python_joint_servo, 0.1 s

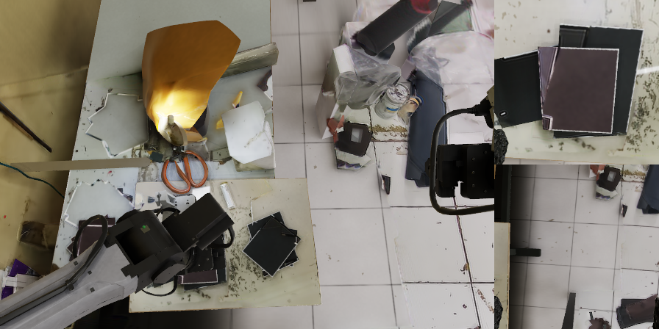R joints -13 77 98 -85 -7 -11, 271 -348 305, 46 3 -89, 1 -100 -2, 94. L joints -53 92 70 -60 -6 -58, 202 71 106, 17 -4 -98, 8 -100 5, 94. Camera 74 -30 799, 40 -2 -92, -4 -100 0
right.servo_j([-0.222, 1.338, 1.706, -1.480, -0.117, -0.198])
right.gripper.move(0.094)
left.servo_j([-0.930, 1.614, 1.221, -1.042, -0.110, -1.012])
left.gripper.move(0.094)

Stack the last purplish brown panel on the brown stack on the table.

left.servo_j([-0.943, 1.622, 1.236, -1.077, -0.147, -1.021])
